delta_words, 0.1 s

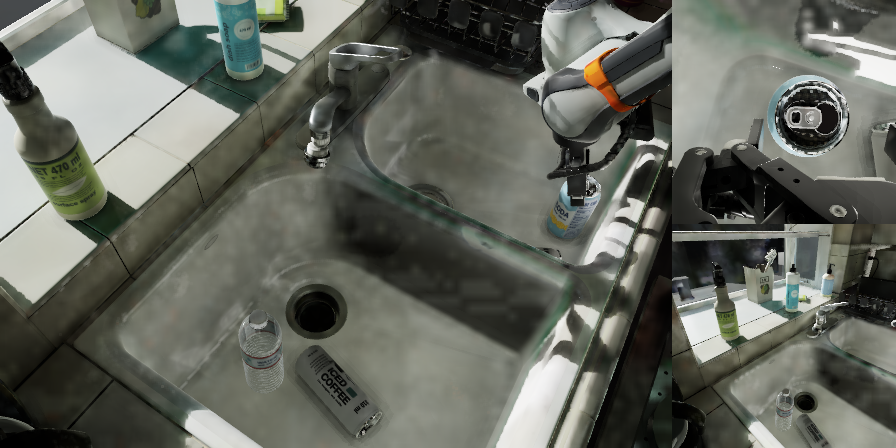R 423 736 635, 32 94 -12, -31 -2 -95, 88. Camera 668, 0 80 60, 100 0 0

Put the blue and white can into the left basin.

R right 11 down 38 away 4 tipaway 1 open 1
